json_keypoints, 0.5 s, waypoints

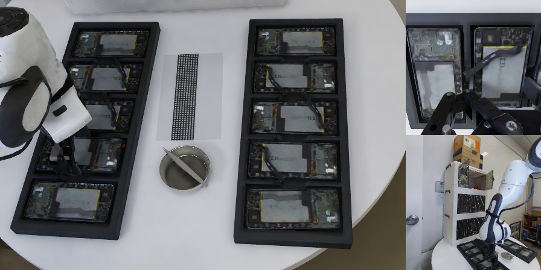R 492 150 30, -1 0 -100, 100 -3 -1, 71. Camera 0 -207 864, 53 14 -83, 8 -99 -12
{"arm": {"points": [492.8, 150.0, 149.8, 446.5, 151.5, 30.1, 537.5, 148.6, 29.5]}}

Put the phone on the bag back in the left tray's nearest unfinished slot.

{"arm": {"points": [493.9, 149.8, 145.2, 459.2, 151.1, 25.4, 527.4, 148.8, 25.0]}}
